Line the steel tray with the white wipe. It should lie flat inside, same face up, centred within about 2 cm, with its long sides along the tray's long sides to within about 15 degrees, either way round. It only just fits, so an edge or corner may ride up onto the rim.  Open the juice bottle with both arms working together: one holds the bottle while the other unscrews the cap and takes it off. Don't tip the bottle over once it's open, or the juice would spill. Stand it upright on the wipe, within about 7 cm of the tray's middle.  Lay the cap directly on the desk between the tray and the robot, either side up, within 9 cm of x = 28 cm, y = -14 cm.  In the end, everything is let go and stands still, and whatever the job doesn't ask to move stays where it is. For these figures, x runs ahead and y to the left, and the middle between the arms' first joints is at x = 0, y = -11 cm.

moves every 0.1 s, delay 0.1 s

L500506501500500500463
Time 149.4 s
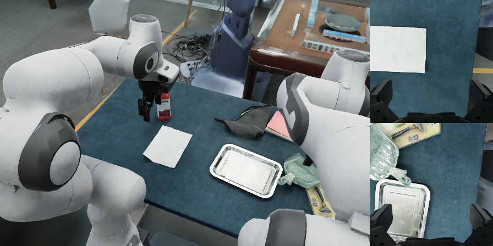C545 R589675393500600502465502406085e548593281 L472677439499600500466500406085e432592328

L500512502500500500463
L500527504500500500464
L500542506500501500479
L500544505499501500494
L499549506
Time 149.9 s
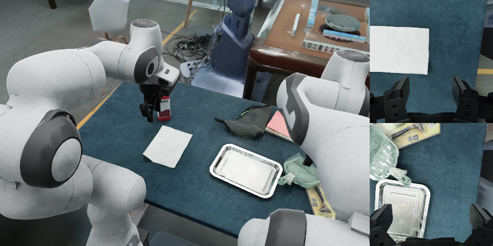C545 R589675393500600502465502406085e548593281 L473682440500600501466501406048e432591330

L499550507
L498553508
L498543506
L497544505
L497545506499502501500
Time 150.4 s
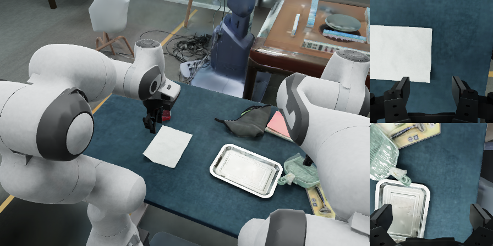C545 R589675393500600502465502406085e548593281 L473698443500600501467501406047e436587340

L497549507
L497542505
L496544505499503501500
L496546506499503501500
L496551506
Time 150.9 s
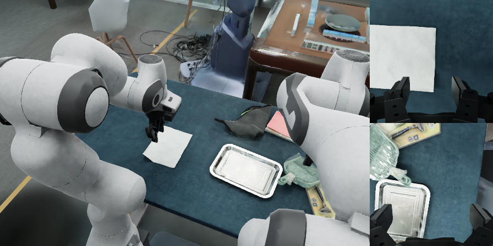C545 R589675393500600502465502406085e548593281 L474713445500600501466501406047e441585353

L495542504
L495545502
L495543502
L495541501
L495536500
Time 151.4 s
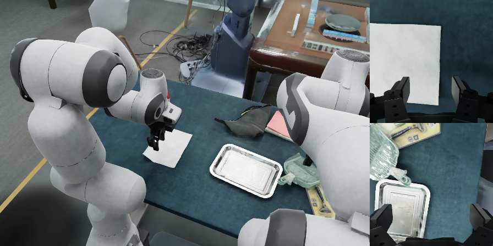C545 R589675393500600502465502406085e548593281 L474727447500600501465501406047e446585368

L495531499499502500500
L496526499
L496522499
L497519499
L497514499
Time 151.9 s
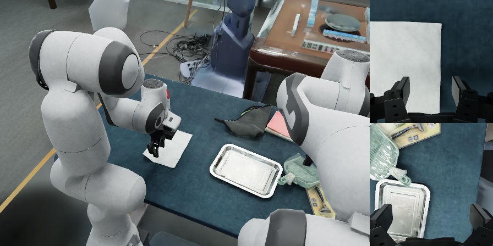C545 R589675393500600502465502406085e548593281 L473736447499600501464500407047e450586378

L498513499
L498513499
L498513499
L498514499
L498514499499501500500
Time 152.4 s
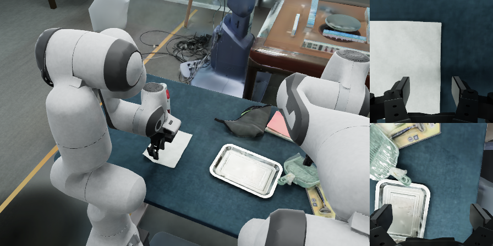C545 R589675393500600502465502406085e548593281 L473740446499600501464500407047e452587382

L498511499
L498509500
L499506501
L499505501
L499504501
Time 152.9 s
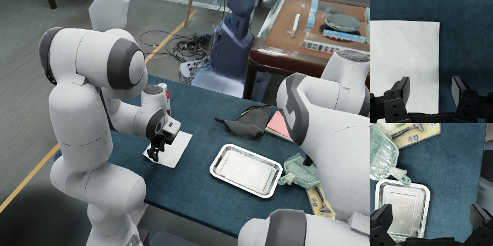C545 R589675393500600502465502406085e548593281 L473742446499600500463500407047e452588384

L499504501
L499504501
L500504501
L500503501
hold
hold
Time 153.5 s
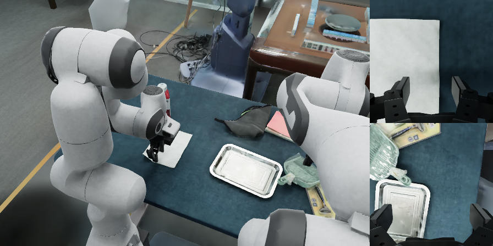C545 R589675393500600502465502406085e548593281 L472743446499600500463499407047e453588385

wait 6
L500504499
L500508498
L500509498
L499511497
L499512497
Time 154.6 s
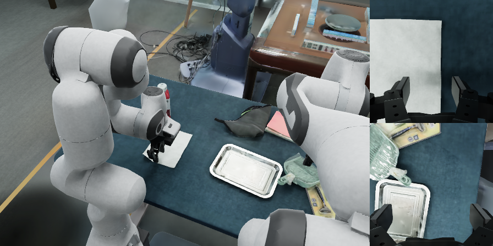C545 R589675393500600502465502406085e548593281 L473744446499600500463500407047e454589387

L499513497
L499512497
L500512497
L500510497
L501509498
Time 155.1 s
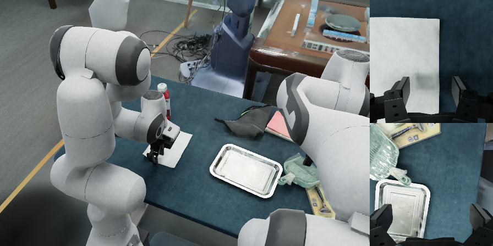C545 R589675393500600502465502406085e548593281 L472747446499600500463500407047e455590390

L501506499
L501504499
L502503499
L502502500
L502502500
L502502500
L502502500
hold
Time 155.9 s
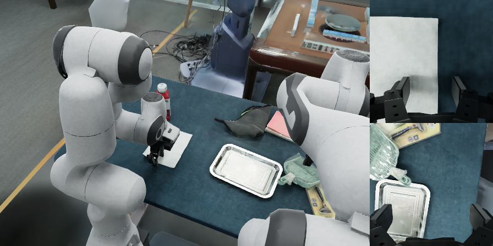C545 R589675393500600502465502406085e548593281 L472749445499600500463500407047e456591392

hold
hold
hold
hold
hold
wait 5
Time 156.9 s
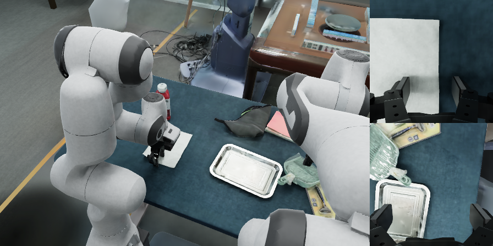C545 R589675393500600502465502406085e548593281 L472750445499600500463500407047e456592393

hold
hold
L500499499500501500460
L500499499500501500460
L499499499500501500460
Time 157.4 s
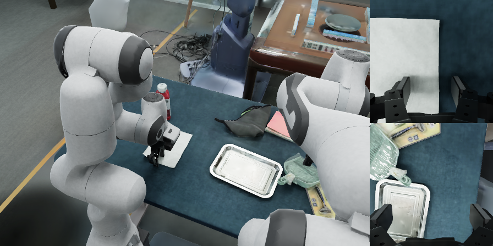C545 R589675393500600502465502406085e548593281 L472750445499600500463500407039e456592393

L499499499500501500469
L499499499500500500484
L499500499500500500491
L499500499500500500491
L499500499500500500491
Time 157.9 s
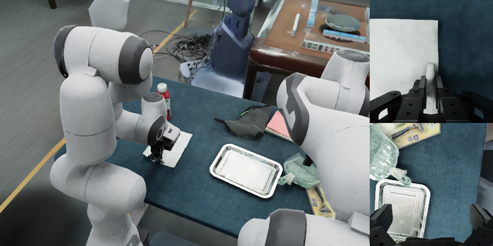C545 R589675393500600502465502406085e548593281 L472750445499600500463500407009e455591392

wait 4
L500495499
L500490499
L502477501500498500491
L504464502500496500491
L510448505500489500491
L515436508501482500491
L520429510501477500491
L523428510501475501491
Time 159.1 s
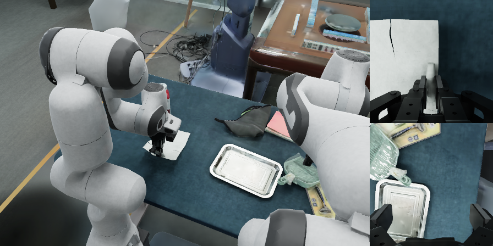C545 R589675393500600502465502406085e548593281 L474738447500600499473499404009e452588382

L524429510501474501491
L524431509501474501491
L523433509501473501491
L522434509501473501491
L522437509500473501491
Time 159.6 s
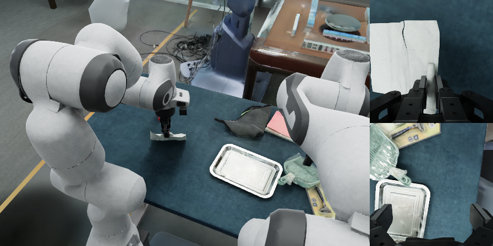C545 R589675393500600502465502406085e548593281 L482714451500600500505500400009e446584363

L521439509500474501491
L517449507500478501491
L514458505499481501491
L509469503499485500491
L506477502499488500491
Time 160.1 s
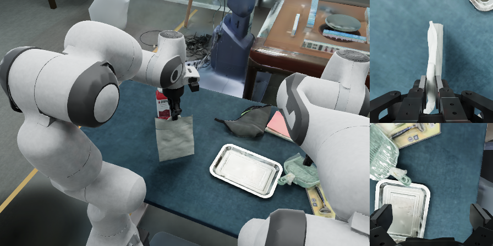C545 R589675393500600502465502406085e548593281 L490696455499600500531501405009e445584356

L504482501499491500491
L502485499499492500491
L502488498499494500491
L501490497499495500491
L501491497500496500491
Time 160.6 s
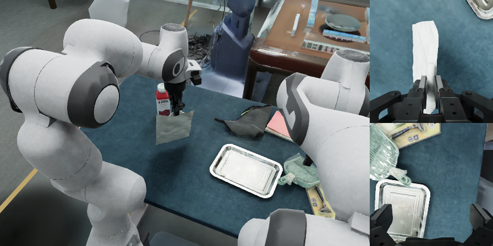C545 R589675393500600502465502406085e548593281 L491692456499600500537500407009e445584356

L501492497500496500491
L501492497500496500491
L500492497500497500491
L500494498
L500497499
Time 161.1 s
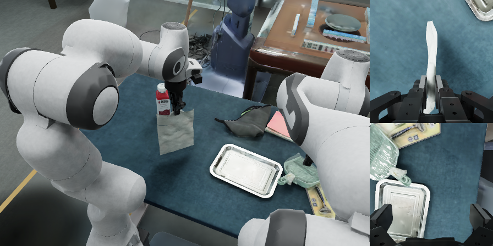C545 R589675393500600502465502406085e548593281 L491691455499600500540500408009e445584355

hold
hold
L500502500
L500502500
L500502500
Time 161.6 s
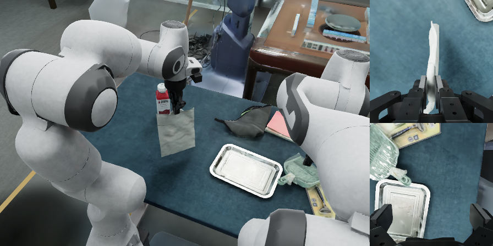C545 R589675393500600502465502406085e548593281 L491690455499600500540500408009e444585354

L500502500
hold
L500502500
L500502500
hold
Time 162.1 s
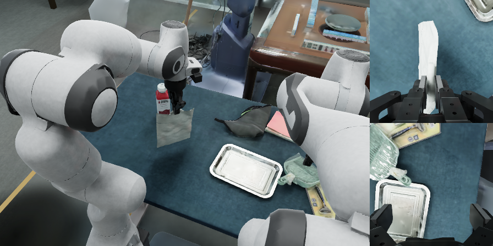C545 R589675393500600502465502406085e548593281 L491690455499600500540500408009e444585354

hold
hold
hold
hold
hold
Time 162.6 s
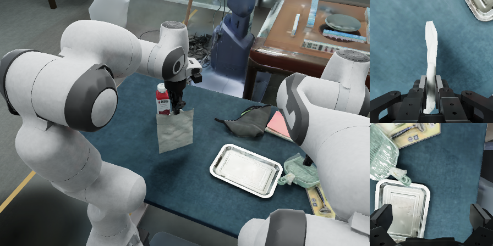C545 R589675393500600502465502406085e548593281 L491690455499600500540500408009e444585354

hold
hold
hold
hold
hold
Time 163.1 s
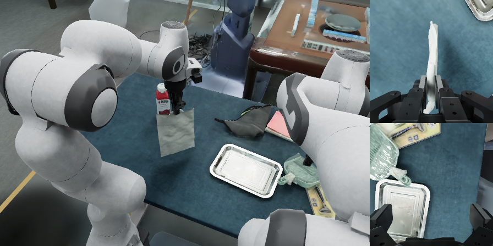C545 R589675393500600502465502406085e548593281 L491690455499600500540500408009e444585354

hold
hold
hold
hold
hold
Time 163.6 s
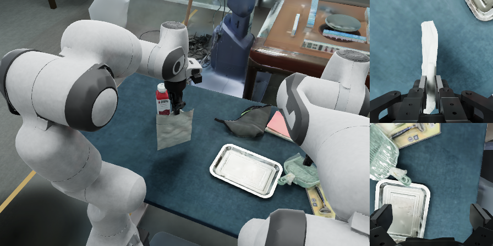C545 R589675393500600502465502406085e548593281 L491690455499600500540500408009e444585354

hold
hold
hold
hold
hold
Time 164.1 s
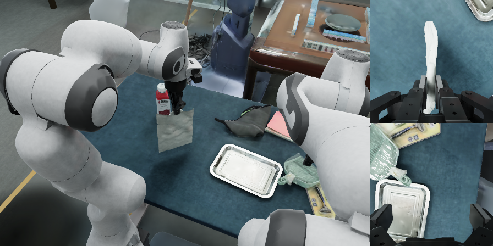C545 R589675393500600502465502406085e548593281 L491690455499600500540500408009e444585354

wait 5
L503500500500498500491
L507500500500497500491
L516500498500492500491
L525501497499488500491
L537501496499483500491
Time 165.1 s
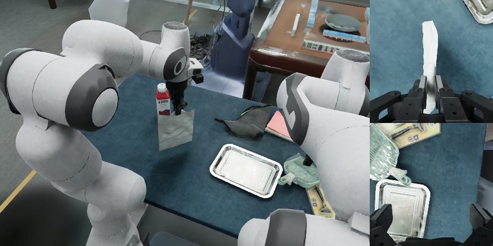C545 R589675393500600502465502406085e548593281 L493690454499600500543500410009e445584355

L545501496499479500491
L536501497500483500491
L538501497499482500491
L540501497499480499491
L535500497499483499491
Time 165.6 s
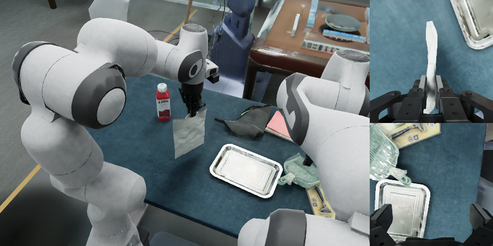C545 R589675393500600502465502406085e548593281 L506691452499600500562501421009e449584358

L540501496500482499491
L543501495500480500491
L537501496499482500491
L540503494499483500491
L541505494499484500491
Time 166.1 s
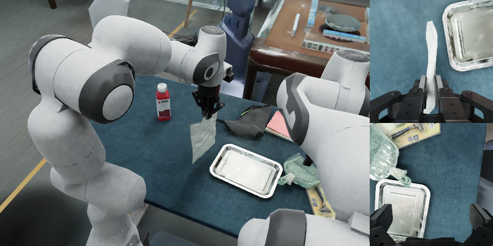C545 R589675393500600502465502406085e548593281 L521692450500600500578500437009e453585363

L533505496500487500491
L534509493500489501491
L535512491500491501491
L528510493501493502491
L530514491501496502491
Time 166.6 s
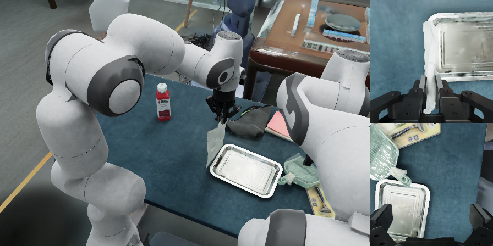C545 R589675393500600502465502406085e548593281 L534695446502600498586497449009e457586369

L530517489502497503491
L525516491502498503491
L528519489502499503491
L530520489503500502491
L527518491503500502491
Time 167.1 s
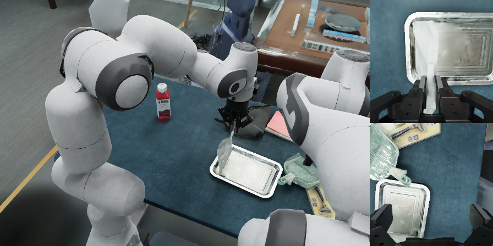C545 R589675393500600502465502406085e548593281 L545701440502600497588497452009e461587375

L529521490503500503491
L530524489503500503491
L527522491502499502491
L528526491
L528529491502500502491
